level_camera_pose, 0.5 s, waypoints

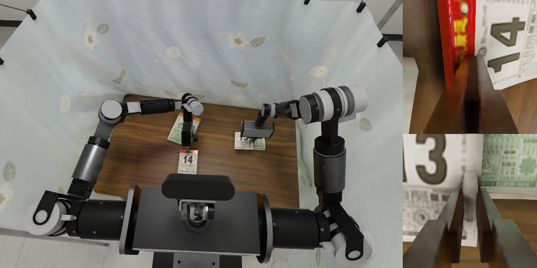R 271 1118 532, 1 100 0, 100 -1 -6, 8. L -62 1149 490, -3 88 -48, -6 -48 -88, 0. Camera 1182, 1 89 45, 100 -1 0
R568779383501600500600499494008 L484787373497588452494452412000

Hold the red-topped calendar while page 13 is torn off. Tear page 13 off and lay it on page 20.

R576773394500599510600500493000 L484787373497588452495452412000
